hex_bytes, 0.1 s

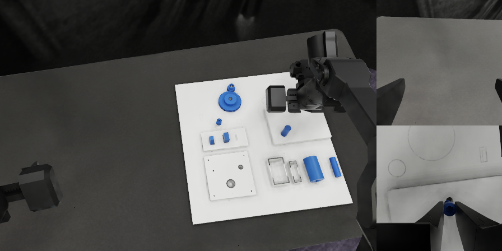R 271 699 378, 1 96 27, 100 -1 0, 9. L -297 484 140, -18 67 72, 97 2 23, 86. Camera 757, -1 91 42, 100 1 0

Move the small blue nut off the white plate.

6CF63E7B98357B8727FE6800800800800800800000
